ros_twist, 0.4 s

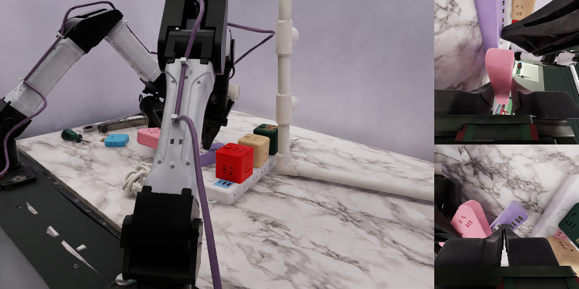R 393 50 48, 23 33 -92, 51 -85 -17, 0. L 326 124 56, -17 -96 -21, 5 -22 97, 32. Camera -208 -612 369, 65 68 -34, 73 -69 0

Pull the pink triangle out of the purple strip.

right_twist: {linear: {x: 0.000, y: -0.001, z: 0.000}, angular: {x: -0.01, y: 0.00, z: 0.00}}
right_gripper: {position: 0.000}
left_twist: {linear: {x: 0.002, y: 0.004, z: 0.062}, angular: {x: -0.01, y: 0.00, z: 0.00}}
left_gripper: {position: 0.000}
